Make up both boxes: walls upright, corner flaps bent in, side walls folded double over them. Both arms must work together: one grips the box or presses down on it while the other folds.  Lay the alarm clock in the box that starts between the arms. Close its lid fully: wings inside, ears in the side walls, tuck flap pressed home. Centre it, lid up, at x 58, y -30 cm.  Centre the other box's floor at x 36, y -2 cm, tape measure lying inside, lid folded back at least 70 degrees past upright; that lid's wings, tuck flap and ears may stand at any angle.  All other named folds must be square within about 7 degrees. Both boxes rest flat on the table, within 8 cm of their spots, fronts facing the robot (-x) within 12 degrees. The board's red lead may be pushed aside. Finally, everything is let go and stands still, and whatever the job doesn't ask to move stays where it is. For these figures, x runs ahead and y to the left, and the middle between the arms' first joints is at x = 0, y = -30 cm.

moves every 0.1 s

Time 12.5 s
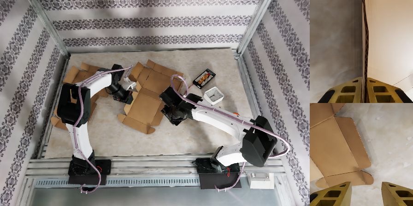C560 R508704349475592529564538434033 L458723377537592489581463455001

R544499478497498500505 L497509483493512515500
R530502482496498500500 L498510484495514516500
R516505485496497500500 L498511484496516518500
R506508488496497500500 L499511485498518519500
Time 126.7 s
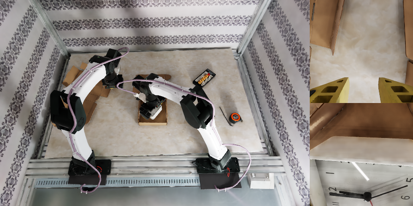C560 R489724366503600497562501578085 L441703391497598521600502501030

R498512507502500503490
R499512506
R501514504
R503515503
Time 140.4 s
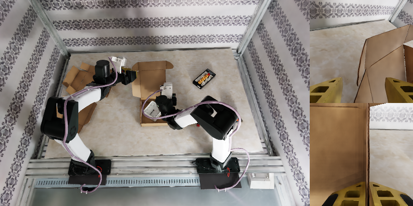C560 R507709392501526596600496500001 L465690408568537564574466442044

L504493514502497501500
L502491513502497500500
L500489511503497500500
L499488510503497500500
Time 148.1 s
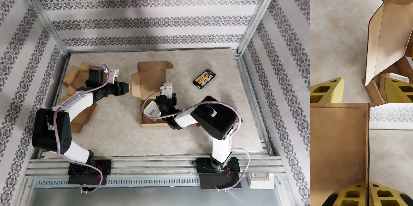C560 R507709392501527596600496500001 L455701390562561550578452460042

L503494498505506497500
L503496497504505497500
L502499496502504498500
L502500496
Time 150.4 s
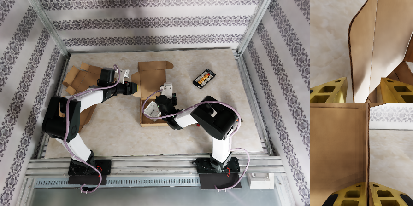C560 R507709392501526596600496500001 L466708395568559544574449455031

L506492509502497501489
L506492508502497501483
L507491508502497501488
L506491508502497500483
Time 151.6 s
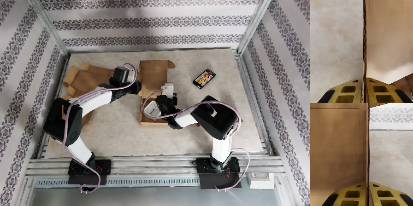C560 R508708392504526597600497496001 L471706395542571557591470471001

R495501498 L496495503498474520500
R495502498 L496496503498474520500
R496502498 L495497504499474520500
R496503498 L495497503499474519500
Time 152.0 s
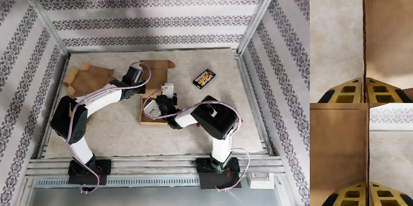C560 R508708392504525597600497496001 L473706396516577561599489488001

R496503498 L494496502500475519500
R496503498 L493495500500480514500
R497504498 L492495500501486509500
R497504498 L492495499501490505500
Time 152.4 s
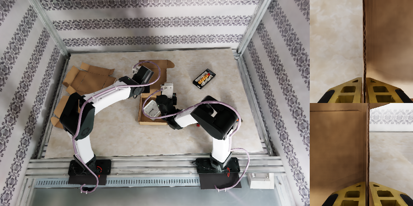C560 R507707392502524597600498498001 L473706396498578562600501501001

R499505498 L494495500501492503500
R502505499 L496495501501494503500
R502505499 L497495501501494503500
R503505499 L498495502501495502500
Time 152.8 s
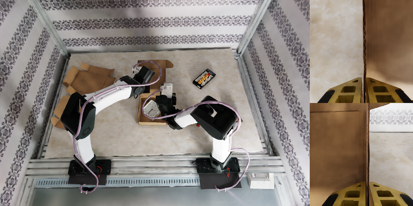C560 R506707392501524597600498500001 L472706395494579561600503505001

R504505499 L498495502502497501500
R504505499 L499495502
R505505500 L499495503
R505505500 L499495503
R505505500 L499495503
R505505499 L500495502
R504505500 L500496502
R504505499 L500496502
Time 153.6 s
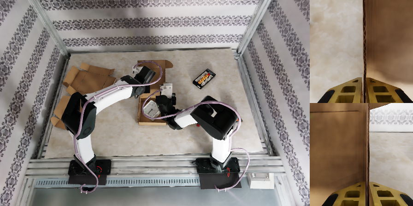C560 R506707392500524597600498500001 L472706395493579561600504506001

R503505499498501499533 L499496503
R503505499498501499533 L499496502
R502502500499501500520 L501496502
R500496503 L503498500
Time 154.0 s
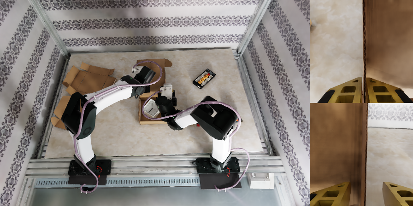C560 R507710391501528596600495500033 L471706396491578562600505509001

R499494503502501503500 L503498500
R499494503502501503500 L503498500
R499494503502501503500 L502498500
R499494503502501502500 L502499499
R499492495502501502500 L502499499
R499490486502501502500 L502499499
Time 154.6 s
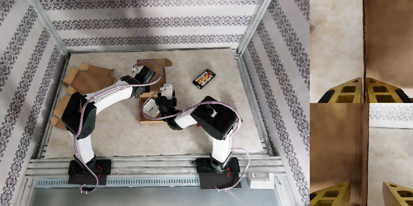C560 R506710391501528596600495501033 L471705396491577563600504508001

R499488478
R503486473
R508483473502503502500 L501500498
R510482474502504501500 L501500498
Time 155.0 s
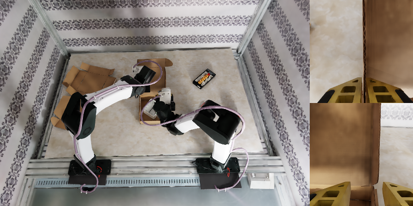C560 R504708383497527596600497504033 L472705396492577563600504508001

R511487482502505500500 L501500498
R512491490502505500500
R519492496497499501506
R524490497494492502506
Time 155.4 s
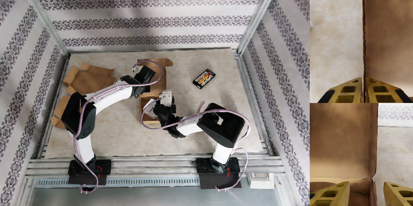C560 R505707380496528596600497505036 L472705396493577563600504507001

R525486500491485505508
R521485503489481506506
R514489506487477504505
R510492506486474502500
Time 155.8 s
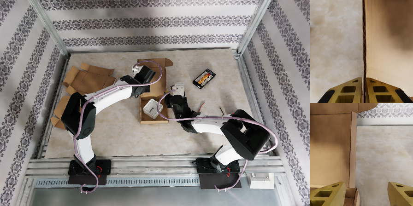C560 R515701384483535592599507515044 L472705396493577563600504507001

R508490511485472502500
R504483515486470503500
R499471520488469506500
R498466519489468507500
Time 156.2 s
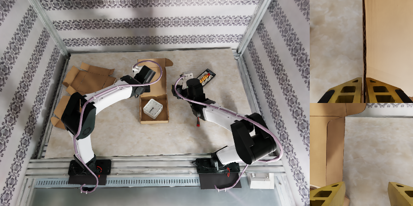C560 R523696393465547581594515531044 L472705396493577563600504507001

R498469517489468506500
R498478513488469505500
R494492503488474503500
R494495499489476503500
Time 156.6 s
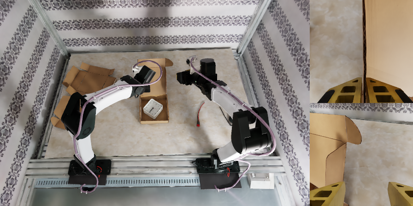C560 R526689402447551568584524548044 L472705396493577563600504507001

R495493499490479504500
R498489503492481504500
R500488502494484504500
R497491500495486503500
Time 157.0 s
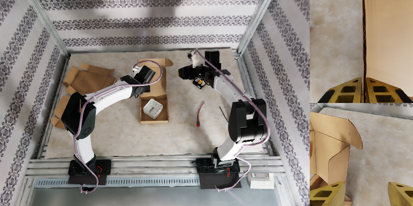C560 R527686406437554556576531557044 L472705396493577563600504507001

R495494499496488503500
R495495500497490503500
R496495501497491503500
R497493503498492503500
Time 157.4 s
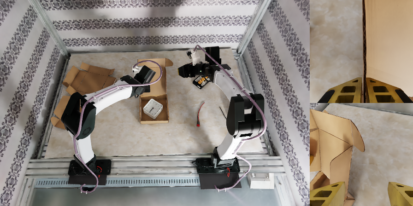C560 R526686407433555549572534560044 L472705396493577563600504507001

R497492504498492503500
R498492502499493502500
R498493498500494502500
R499494496500495502500
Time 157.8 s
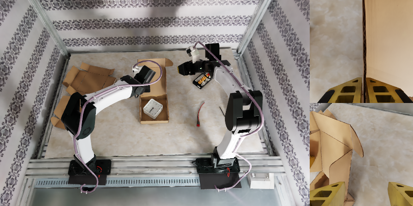C560 R525686409431556546570535562044 L472705396493577563600504507001

R499495496500496502500
R499494497500496502500
R499494497501496502500
R500494498501497502500
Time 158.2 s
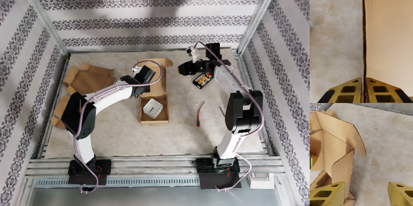C560 R525685409429555545568536563044 L472705396493577563600504507001

R500497499
R499498499
hold
hold
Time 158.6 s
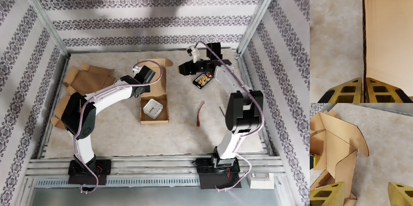C560 R525684408428554544567537565044 L472705396493578563600504507001

hold
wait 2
R495503508
R490505516
R485507523
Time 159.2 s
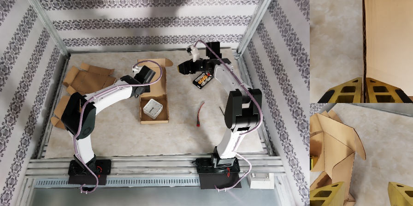C560 R525686411428554543567537565044 L472705396493578563600504507001

R483507525
R477505520
R475503516503503499500
R473502514503504499500
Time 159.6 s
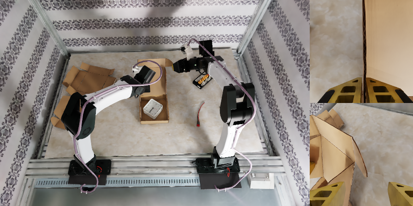C560 R517688415426554541565539566044 L472705396493578563600504507001

R473501515503504499500
R483501515503505499500
R493500513503505499500
R500498511503506498489
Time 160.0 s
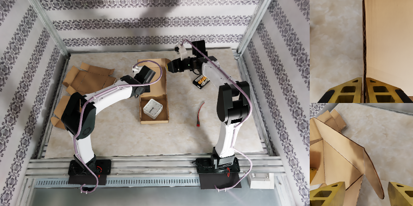C560 R511689416426554540564539566042 L472705396493578563600504507001

R501497509503505498489
R500497508503505498483
R499496507503504499488
R498496506503504499483
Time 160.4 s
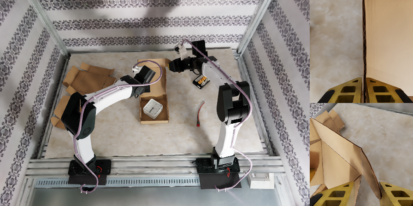C560 R512690416427555541565539565021 L472705396493578563600504507001

R498495506504504499488
R497495505504504499482
R497495504504503499488
R497495503503510495500
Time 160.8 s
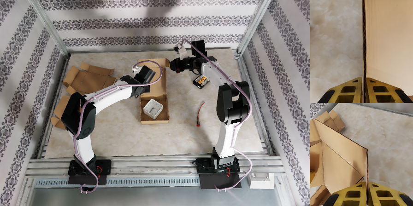C560 R511689416427554541565538565000 L472705396493578563600504507001

R498495503503516491500
R498494502503522488500
R500495501504525487500
R502495500504526487500
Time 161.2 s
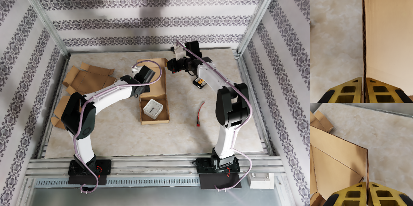C560 R509689417440561551578530555000 L471705396492578562600503509001

R503495500504527486500
R503495500504527486500
R504495499504527486500 L502499501
R505495499503527486500 L503499500
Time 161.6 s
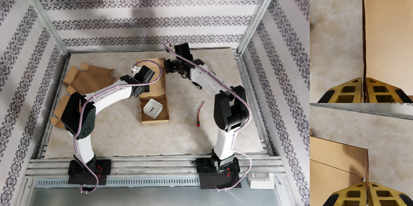C560 R507689416461566563591519537000 L471705396492578562600503509001

R505495499503527485500 L503499500
R505495499503527485500 L503499500
R505497501503527485500 L503499501
R505498503503520489500 L503500500
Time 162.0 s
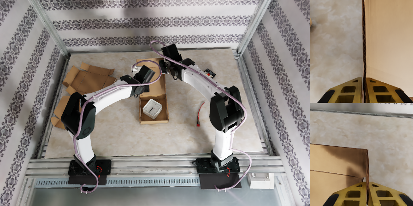C560 R506688415483570569598507517000 L471705396491578562600504509001

R507499503503514492500 L503500500
R507498502504508495533 L503500500
R506498502504506495533 L502500499
R505498502504505496521
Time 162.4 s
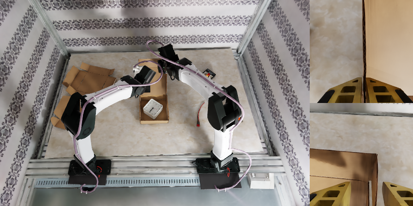C560 R506688415488570570599504512032 L472705396493577563600505505001

R505498502503505496500 L497502500499497498500
R505499502503505496500 L496502500499497498499
R505499503502504497500 L497502500499497498499
R504500502502503499500 L497502500499497498499
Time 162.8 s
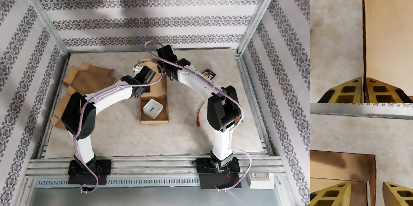C560 R507688415493569572600500509033 L472705396493577563600505505001

R503500502 L497502500499497498499
R502494495 L497502499499497499499
R501488488 L498502499
R501483482 L498501499
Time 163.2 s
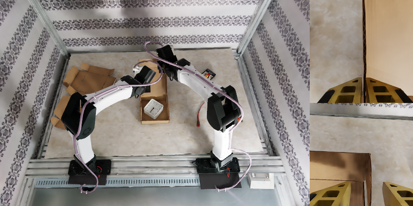C560 R507687415495569572600499508033 L473705396493577563600504507001

R502478476 L498501500
R506472471
R508468470
R508475476
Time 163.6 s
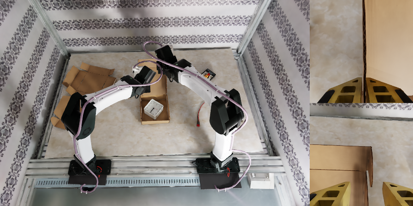C560 R506681410494568573600500508033 L472705396493578563600503507001

R508485482
R508493486
R507495488
R507494489
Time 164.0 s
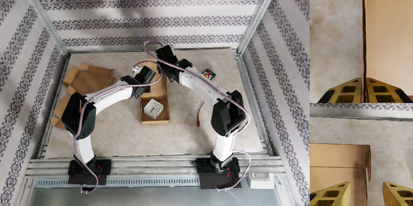C560 R507680409494568573600500508033 L472705396493578563600503507001

R506494489
R505493491
R503493494
R501497497
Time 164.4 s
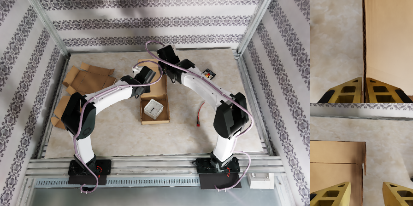C560 R508678406494568573600500508033 L472705396493578563600503507001

hold
R499503500
R498502500
R498501501
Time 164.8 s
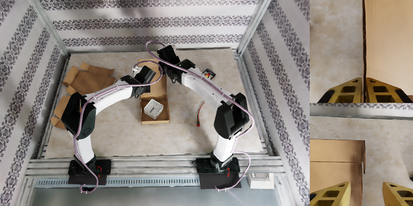C560 R509678406494568573600500507033 L472705395493578562600504507001

R498501501
R498501501
R498501501
R498501501
R498501501
R498501501
R513504500496498504489
R527508499492497507489
R536510497490496509494
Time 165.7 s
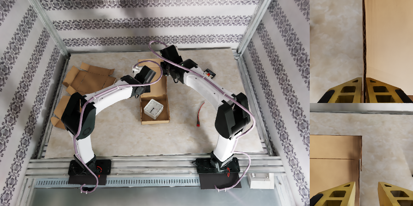C560 R513681406491572569600505508023 L472705395493578562600504507001

R541507496488494512488
R536506493487491515488
R524507492485489517493
R514510490483488518500
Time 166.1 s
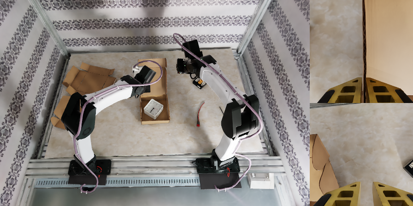C560 R527684407481578560598520506011 L472705396493578562600504507001

R499509490482487519500 L500499496507500500499
R489507493482487520500 L501498491514500501500
R485508498482487520500 L501497486521501501500
R485513497481488519500 L503492481524502501499
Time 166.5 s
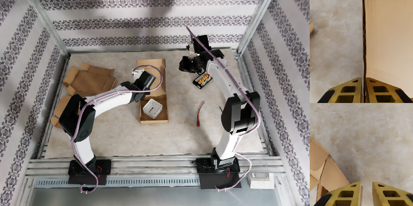C560 R527685407462581545592539509010 L471706394491569572600504509001

R487515496480488519500 L503492480524502501499
R487513495480489520500 L503493482525501502499
R487511495480489520500 L503494482525502502499
R488510494480489521500 L503495482525502502499
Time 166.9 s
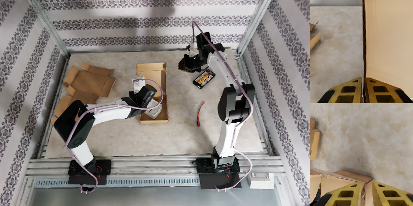C560 R525688408445579528583555507010 L472705390489548587599503511001

R488509493479489521500 L503496481525503502499
R489509492479490521500 L503497481525503503499
R489509491479490522495 L503497486518502503499
R490509490478490522495 L503497491511502502499
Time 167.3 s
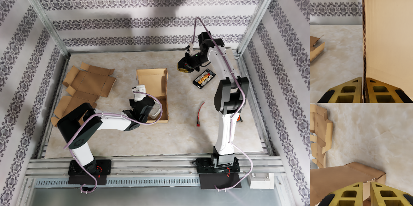C560 R522691409431571511572569503004 L472705386490529595599502510001

R490508491480490523494 L503497494505502501499
R490507490481491524500 L501499494503502500499
R481504485487489519500 L501501494502502500532
R472499483493487515500 L501502493501502499532
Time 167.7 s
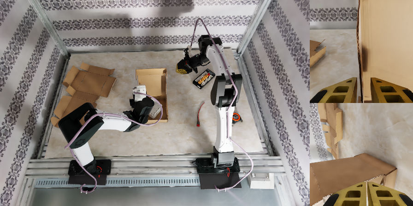C560 R520694409420560497560580499000 L472703386489525596599503510022

R465496483498486511500 L502503494500502499520
R459496483500484510500 L502503495
R457500483500484509500 L502499489
R460504484499485508500 L502497482
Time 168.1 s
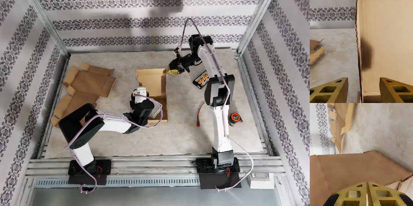C560 R508692406418557488555582512000 L473705384491525596600504508032

R475505487497490506500 L502493476
R488504490495494506500 L499490474
R497503492494497505500 L496490474
R498504494494498505500 L494493474
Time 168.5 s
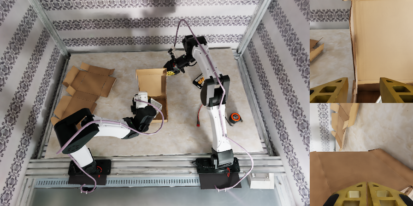C560 R503692404419556484554583517000 L476701376494524597600501506032

R498505495494499505500 L493497482498497501500
R499505496494499505500 L491500490498497502500
R499505496494499504500 L489500481498497502500
R500505497495499502500 L489498468498498502500
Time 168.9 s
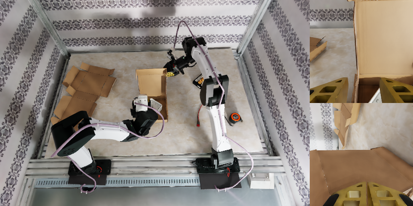C560 R502694403417553480551585514000 L475701370493524597600502506032

L490496467
R502496500 L490497466497497501500
R502495500 L489503465494496502500
R501497501 L494508462487496503507
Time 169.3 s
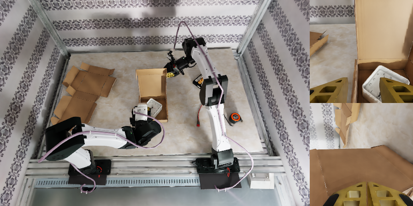C560 R502694403417551479550586513000 L476701359496527596600501504034

R501498501 L499506464482496501507
L499509468478495501509
L496521468474496503506
L495531467471496507508
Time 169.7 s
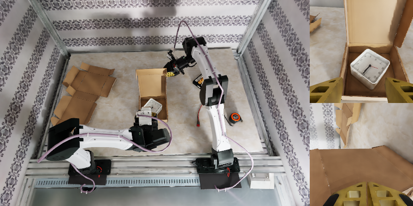C560 R502693403417551480550586513000 L482701349498543590600495505045

R500502500 L496532465470497507506
L493522474477497506500
L493518475479497506506
L494517477480497506505
